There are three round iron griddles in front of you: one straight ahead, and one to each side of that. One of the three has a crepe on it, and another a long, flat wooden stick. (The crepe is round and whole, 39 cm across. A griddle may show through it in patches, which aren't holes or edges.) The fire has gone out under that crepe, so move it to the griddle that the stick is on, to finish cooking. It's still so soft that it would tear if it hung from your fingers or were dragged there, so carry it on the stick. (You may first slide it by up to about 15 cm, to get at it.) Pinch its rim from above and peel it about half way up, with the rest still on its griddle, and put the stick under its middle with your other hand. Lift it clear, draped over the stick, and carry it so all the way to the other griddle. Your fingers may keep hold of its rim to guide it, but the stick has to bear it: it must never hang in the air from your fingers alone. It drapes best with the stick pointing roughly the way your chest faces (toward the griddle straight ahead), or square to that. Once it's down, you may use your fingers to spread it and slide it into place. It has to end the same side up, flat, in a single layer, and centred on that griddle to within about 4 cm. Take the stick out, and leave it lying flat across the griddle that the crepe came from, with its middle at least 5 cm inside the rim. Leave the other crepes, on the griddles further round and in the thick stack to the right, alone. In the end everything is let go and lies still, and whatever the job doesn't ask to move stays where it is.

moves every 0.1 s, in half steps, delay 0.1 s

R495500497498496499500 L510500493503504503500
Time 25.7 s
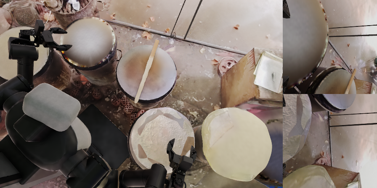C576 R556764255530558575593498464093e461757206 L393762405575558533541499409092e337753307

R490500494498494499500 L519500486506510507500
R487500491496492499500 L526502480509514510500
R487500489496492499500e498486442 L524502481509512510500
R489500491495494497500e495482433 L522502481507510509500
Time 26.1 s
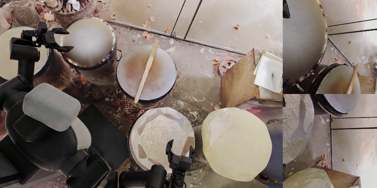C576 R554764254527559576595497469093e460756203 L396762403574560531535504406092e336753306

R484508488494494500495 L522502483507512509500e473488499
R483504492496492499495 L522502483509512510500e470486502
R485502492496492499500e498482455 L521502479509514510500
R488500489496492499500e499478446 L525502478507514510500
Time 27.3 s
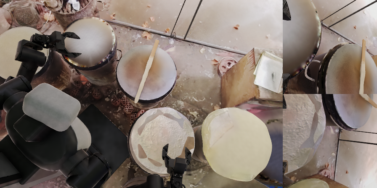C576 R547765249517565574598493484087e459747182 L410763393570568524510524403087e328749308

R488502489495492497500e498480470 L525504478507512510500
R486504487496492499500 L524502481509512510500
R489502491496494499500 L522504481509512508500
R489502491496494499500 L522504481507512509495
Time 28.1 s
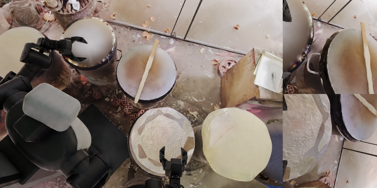C576 R541766247511569572599490495083e458743175 L419764386565574521491534407083e325745314

R491502490496494499495 L526500482509512508500
R489502491496494499495 L524502483509512508500
R487502491495492497500 L526500482509514508500
R487502491495492497500e495480476 L526502482509512508500
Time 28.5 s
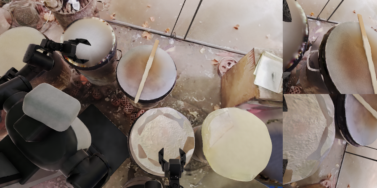C576 R539766245508571570599489500079e457741172 L424765382562576520481539410083e324743318

R489502491496494499500e499478475 L524500483509512508500
R488504489496494499500 L524502481507512509495
R487502491495492497500 L524502483509512508495
R487502489495492497500 L527502480509514508500
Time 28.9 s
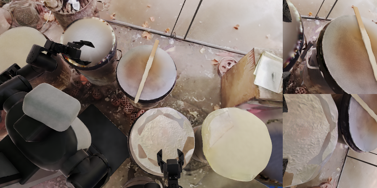C576 R537767243505572569599488505078e457738169 L428765379559579519472542414081e324741324

R487502491496492499500 L526502480509514508500
R489502491496494499500e501480481 L522502483507512509500
R489502491496492499495e500478477 L522502483507510509500
R487504489495492497495 L524502483509512508500
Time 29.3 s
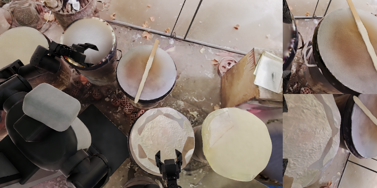C576 R534767242502574567599487511077e456735166 L433766376556581519463545419078e325739330

R487504489495492497500 L527504478509514508500
R487504489496494499500 L526504480509514510500
R489504491496494499500 L522504483507512509500
R489504491496492499500e501478481 L523504485507510509495
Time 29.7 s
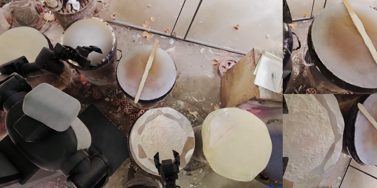C576 R532768240500576565598486516073e455733164 L438766372553583519453547425078e329738336

R489502491495492497500e500476479 L523504485507510509495
R488504489493494498500 L524506481509514508500
R487504491496492499500 L522506483509512510500
R489502491496492499500 L520506484507512510500
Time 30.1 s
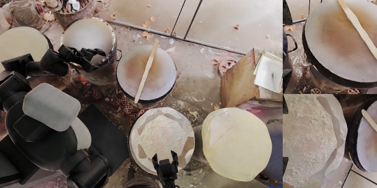C576 R529768239497578563597486522073e455730161 L442767369549585520445548432074e333737341

R490504488496494499495 L525504485507512509500
R489504491495494497495 L525506485509512508500
R487504491495492497500e499476482 L526506482509512508500
R485504492496492499500e501472481 L526506480507512509500
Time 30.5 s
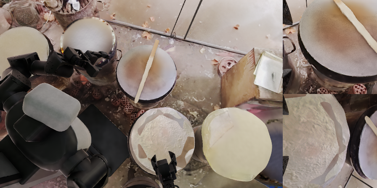C576 R527769237495580560595485527069e455728160 L446768366546587521437548439074e339737344

R488504489496494499500 L524506483507512509500e529494523
R489504491496494499500 L524506483507512509495e530490525
R487504491496492499500 L523506485509512508495
R487504491495492497500 L523506485509512508500
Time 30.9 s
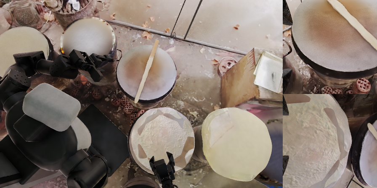C576 R524770236493581558594486532068e454725157 L451769362542588522429547447072e345737348

R489504491495492497500 L524506481507512509500
R489504491496492499500e500478485 L524504483507510509500
R489504491496492499495e502476485 L525506485509510508500e537492519
R488506489496494499495 L526506482509512508500e535488521
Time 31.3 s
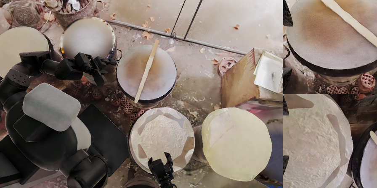C576 R522771235490583555591486538068e454722156 L455770359539589523423545455069e352737349

R487506489496494499500 L525506485509512508500
R487504491495492497500 L525506485509512508500
R489504491495492497500 L522506483507512509500
R489504491496494499500e499480490 L524506483507512509495
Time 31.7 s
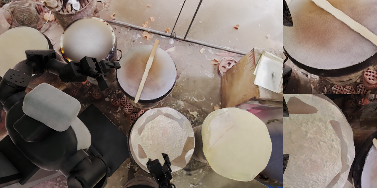C576 R519772233489585552589486543064e453720155 L460771356536590525417543465069e358736352

R487504491496494499500e501478487 L525504485509510508495e538486516
R487504491496492499500 L524506483509512508500e540484518
R487506491495492497500 L525506485509512510500
R489506491495492497500 L522506483507512509500
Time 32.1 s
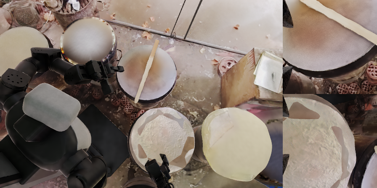C576 R517773231487586549587486547064e453717153 L465773352532591528412539474065e365734354

R487504491496492499495 L525504485509512508500
R487504491496492499495 L525506485509512508500
R487506491496492499500 L526508482509512508500e541482511
R487506491496492499500e501478489 L525506485509510508500e542476515
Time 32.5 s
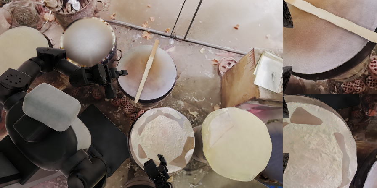C576 R514774230485587546584487552060e453715152 L469774349529591530408535483065e372734354

R487506491496492499500e501476489 L523504487509510508500
R487504491495492497500 L522506483509512508495
R489504491495494497500 L522508483509512508495
R489506491496494499500 L525508485509512508500
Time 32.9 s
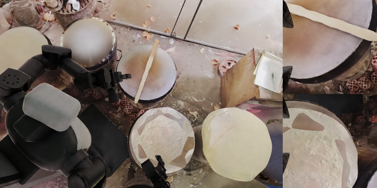C576 R512775228484589543581488557059e453712151 L474775346527591533405531493063e380731356

R487506491498492499500 L525506485509512510500e543474506
R487506491498492499500 L523506485507510509500e544470510
R487508491496494499494 L525502487509510508500
R487508491494494500494e502480493 L525506485509512508500
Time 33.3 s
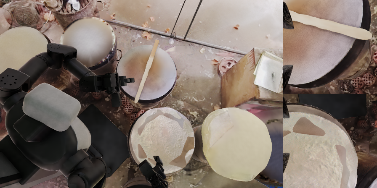C576 R510776227483590540578488561059e452711150 L478777342524590535403525501061e387727356

R483508492496492499495e502478493 L524506483509512508500
R485506490496490499500 L523508485509512508500e542474501
R489506491496492499500 L523506485509512508500e544468502
R489506491495492497500 L524504489510512507495
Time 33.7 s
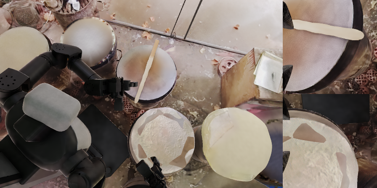C576 R507777225481591536575489566054e452708149 L483778339522590538402519511061e394724355

R487506491495492497500 L523506487509510508495
R486506494496494499500 L523506487509510508500
R488506493498494501500 L520504488506508507500e538470495
R488506495498494501500 L516506489506508507500e535466498
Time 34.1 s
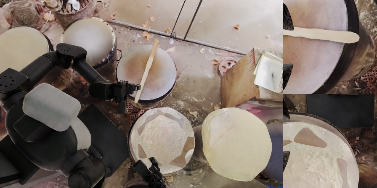C576 R505778224481592533571490569054e452707149 L487780336520589541403513519057e401721353

R490506493496496501500 L517500495507508504500
R492504494 L513502494505506505500
R493504496498496499495 L513502494505504503500
R493504496498496499495 L513504494505506503500e524474497
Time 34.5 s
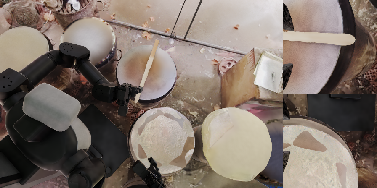C576 R504779223480593531569491571053e452706149 L490780334519588543403509524056e406717353

R491504496 L510504493504506505500e527468499
R493504498498496501500e503488497 L510498499505504503500
R493504498e505486496 L510500497505504503500
R493502498 L509502495505504503500
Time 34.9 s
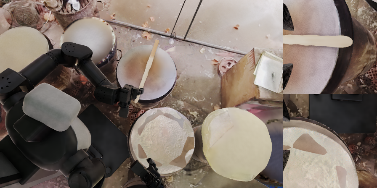C576 R503780222480593530568492573049e452705148 L491781333518588545404506527056e410713352

R495502497498496499500 L509502495503504503500
R495502497 L507502496503504503500e520474496
R495502497 L510502497e520472496
R495502497500498500500 L512498499504504501500
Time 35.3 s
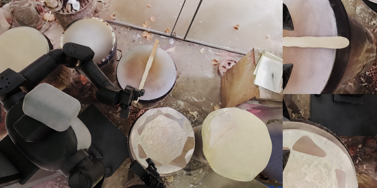C576 R502780222480594528566492574049e452704148 L493782331517587545405504530056e413711350

R495502497498496501500 L508502498505504503500
R495504497 L509502495505504503500
R495504497 L509502495503504503500
R493504496498498499500 L508502498503504503500e515482494
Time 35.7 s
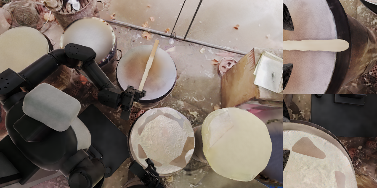C576 R501780221479594527565493575049e452704148 L494782331517586547405501532056e415709349

R495502497 L506500500e512482497
L505496503
hold
hold
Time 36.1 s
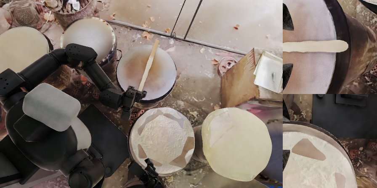C576 R501781221480594526565493576049e452703148 L495782330517586548406500534056e417707348

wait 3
R500512500 L502512499
R502524499 L502524499
R502530499501498502500 L499532498
R502530501 L499532498
R504528501 L499530498
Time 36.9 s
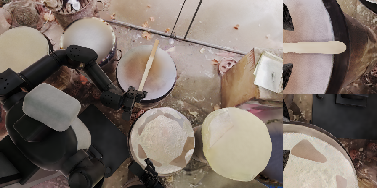C576 R500785221479594526564493576049e453704148 L496786331517586548406500534056e417709347

R502524501 L499530498
R502522501 L499528496
R503520503 L498524499
R504518501 L498522499
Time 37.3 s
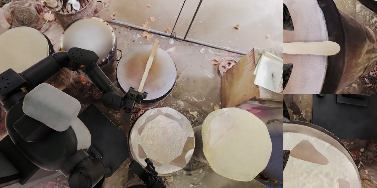C576 R501790221479594526564493576049e454705148 L496791331517586548406500534056e418711346

R504516501 L498520499
R502516501 L499518496
R503514503 L499516496
R502512501 L499516498
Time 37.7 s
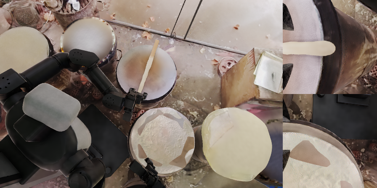C576 R501794221479594526564493576049e455705148 L496795331517586548406500534056e418713345

R502508501 L498512499
R502508501 L498512499
R502508501 L499512496
R502510501 L497512497
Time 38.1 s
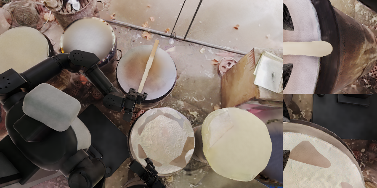C576 R501795221479594526564493576049e456706149 L496797331517586548406500533056e418714344

R502510501 L497512497e491520496
R504510501 L498514499e491522496
R504508501 L496516499
R503508503 L497512503
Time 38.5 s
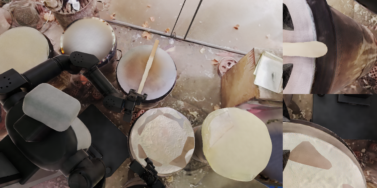C576 R501797221479594526564493576049e456706149 L497799330518586548406500534056e417717343

R503510503 L498512501
R502510501 L498512499
R504510501 L498512499
R502506501 L497508497
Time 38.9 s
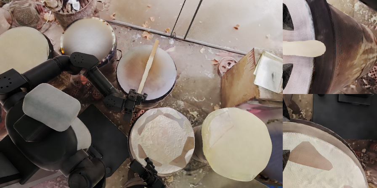C576 R501799221479594526564493576049e457707149 L496800331517586548406500533056e417718343

R502502501502500499460e497510503 L498506499500500500460
R502500501502500499460 L499504498500500500460e493512498
R504500501500500500460 L497504497498500501460
R502498501500500500479 L495506497499500502470
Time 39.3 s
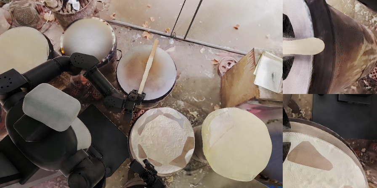C576 R501800221479594527564493576015e456708149 L497800330518586548406501534029e416718342

R502500499500500500492 L494506500499500502473
R502500499500500500492 L494504500501500502473
R502500499500500500492 L494504500501500502473
L496504499
L496504499
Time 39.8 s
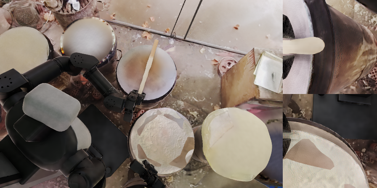C576 R501800221479594527564493576009e457708149 L497800330518586548406501534028e416719342

L496504499
L496504499
L496504499
L496504499
L496504499
L496504499
L496504499
L496504499
L496504499
L496504499
L496504499
L492494502500502500490
L487482506500504500490
L488472510502504499490
L498464513503506497490
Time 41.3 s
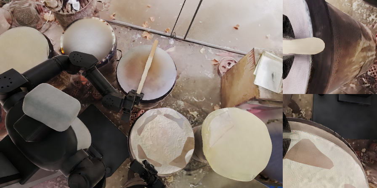C576 R501800221479594527564493576009e457708149 L494800331517586548406499535028e414718344

L501462512503506495490
L499462513503506497490
L501466510503504497490
L496474514501508496490
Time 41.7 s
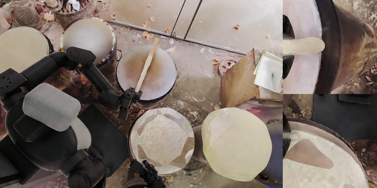C576 R501800221479594527564493576009e457708149 L492795332519586548408499539028e412715349

L489480520501510496490
L486482525501510496490
L487484520501512496490
L485484521501512498490
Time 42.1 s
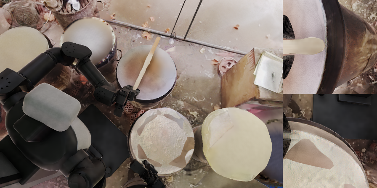C576 R501800221479594527564493576009e457708149 L488793335523585547411499545027e407713354

L485484521501512498490
L487482520501512496490
L494486514503506495490
L494488514503508497490
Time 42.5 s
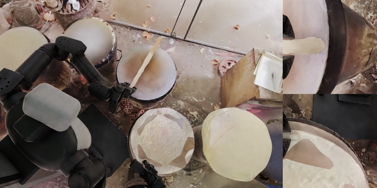C576 R501800221479594527564493576009e457708149 L484792339526585545414499552027e401710359

L490488515501512498490
L486488523501512496490
L485488521501510496490
L483490519501512498490
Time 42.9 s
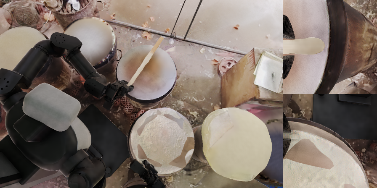C576 R501800221479594527564493576009e457708149 L480792341530585543418499558027e395708363

L485488521501512498490
L489488520501510498490
L488488518501512496490
L487488518501512496490
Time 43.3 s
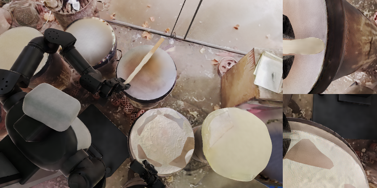C576 R501800221479594527564493576009e457708149 L475792344533585540423499564027e389705367

L481488522501512498490
L485488521501512498490
L485488521503512495490
L485488521503514495490
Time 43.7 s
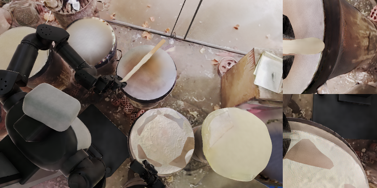C576 R501800221479594527564493576009e457708149 L470792347536585537429500571027e381702369

L490490515501510498490
L490488517501508498490
L487486514501512496490
L483488519501514498490
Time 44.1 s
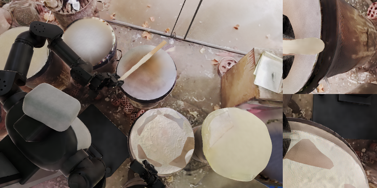C576 R501800221479594527564493576009e457708149 L466792350540585534435500576027e375699371

L483488519501514498490
L485488521503514495490e455490504
L483488519503512495490e455492502
L482490518501512498490
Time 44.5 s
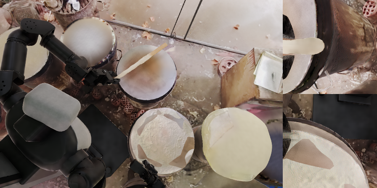C576 R501800221479594527564493576009e457708149 L461792353543585530443500582027e366696372

L483488515501514498490
L485486521501514498490
L483488519501514498490
L483488521503514495490
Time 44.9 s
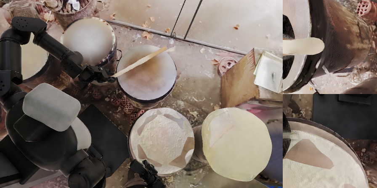C576 R501800221479594527564493576009e457708149 L455792355545586525452500587027e359694372

L486490516503512495490
R501492502 L485490515501512498490
R501486502 L485488515501514498490
R501484502 L483488519503516497490
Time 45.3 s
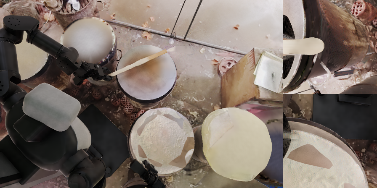C576 R501799221479594527564493577009e457708149 L450792357548585520460501592027e352692372

R499486498 L482488518503516497490
R499484498 L482488518501514498490
R499490498 L492488515501510498490
R500490500498502501492 L492490515503510497490
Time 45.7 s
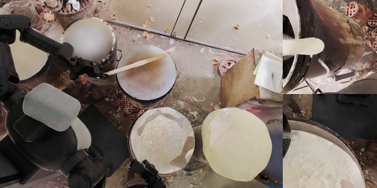C576 R502796222479594527564492577009e456707149 L445792359550585515470501595027e345690370

R498486501 L487490514503516497490
R501482502498500501492 L480490516501516498490
R501484502 L480488516501516496490e460500484
R501486502 L483490515503514497490e465502487
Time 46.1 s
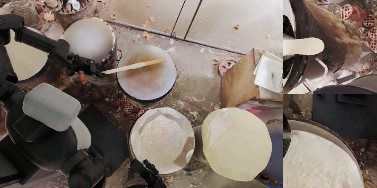C576 R502793222479594526564493577009e456707149 L441792361551585509480501598027e339689368

R501484502499500502492 L485490513503514497490
R501482502 L484490509501518498490
R503480503 L481490514501520498490
R504480505 L482490516503520497490
